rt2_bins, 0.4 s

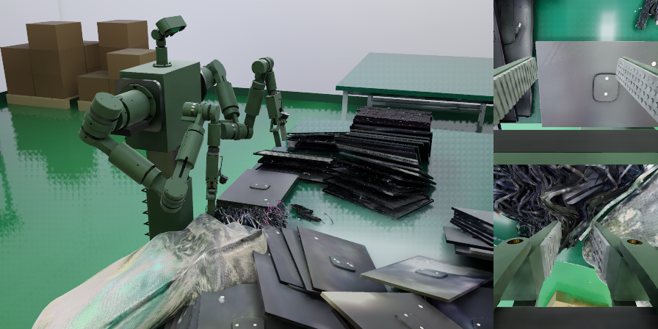R 286 -228 118, -1 -12 -99, 34 -93 11, 31. L 379 315 213, 21 0 -98, 0 -100 0, 82. Camera 944 -1676 871, -32 88 -34, 94 34 0

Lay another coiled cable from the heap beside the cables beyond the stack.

0 128 127 125 128 128 128 164 128 128 128 128 128 128 1
